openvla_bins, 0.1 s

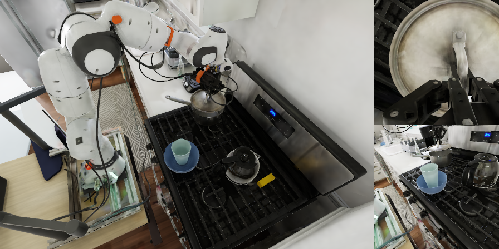R 115 -154 967, -1 62 78, -84 -43 33, 13. Camera 867, 0 -62 -78

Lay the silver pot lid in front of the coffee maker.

117 121 130 128 129 128 1
